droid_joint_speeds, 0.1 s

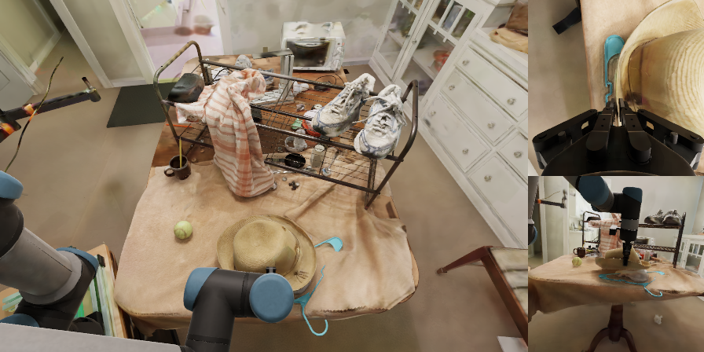R joints -216 -73 112 -128 -78 -185, 534 -156 113, 11 18 -98, 50 84 21, 6. Camera 456 -267 849, 29 51 -81, 87 -49 -1

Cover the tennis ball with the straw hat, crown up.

[0.00, -0.09, -0.06, 0.15, 0.00, 0.00, 1.00]
